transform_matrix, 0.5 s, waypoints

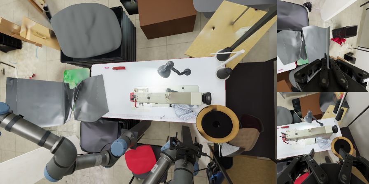R 266 -191 415, 47 -1 -88, -2 -100 0, 87. L 196 947 540, -5 41 -91, -12 90 41, 5. Camera 484 -134 1175, -3 29 -96, 14 -95 -29
right matrix: 0.881 -0.020 0.473 0.266 -0.020 -1.000 -0.006 -0.191 0.473 -0.005 -0.881 0.415; gripper: 0.087
left matrix: -0.991 -0.125 -0.051 0.196 -0.135 0.902 0.411 0.947 -0.005 0.414 -0.910 0.540; gripper: 0.005

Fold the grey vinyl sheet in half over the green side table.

right gripper: 0.088
left matrix: -0.991 -0.120 -0.064 0.197 -0.136 0.876 0.464 0.970 0.001 0.468 -0.884 0.540; gripper: 0.000
